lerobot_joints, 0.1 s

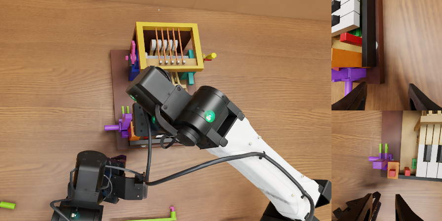R joints 51 121 129 -83 3 46, 301 98 232, 23 18 -96, 9 -98 -17, 27. L joints -10 52 20 -23 25 80, 210 137 84, 43 -51 -74, -86 0 -50, 45. Camera 140 206 860, 27 -23 -93, -6 -97 23
{"right_j1.pos": 50.8, "right_j2.pos": 120.7, "right_j3.pos": 129.5, "right_j4.pos": -83.3, "right_j5.pos": 3.3, "right_j6.pos": 46.4, "right_grip.pos": 29, "left_j1.pos": -9.6, "left_j2.pos": 51.6, "left_j3.pos": 19.8, "left_j4.pos": -23.4, "left_j5.pos": 25.1, "left_j6.pos": 80.4, "left_grip.pos": 47}

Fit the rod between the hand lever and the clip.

{"right_j1.pos": 45.9, "right_j2.pos": 109.5, "right_j3.pos": 126.4, "right_j4.pos": -84.6, "right_j5.pos": -10.8, "right_j6.pos": 36.8, "right_grip.pos": 28, "left_j1.pos": -25.1, "left_j2.pos": 45.6, "left_j3.pos": 24.4, "left_j4.pos": -40.0, "left_j5.pos": 16.7, "left_j6.pos": 62.8, "left_grip.pos": 48}
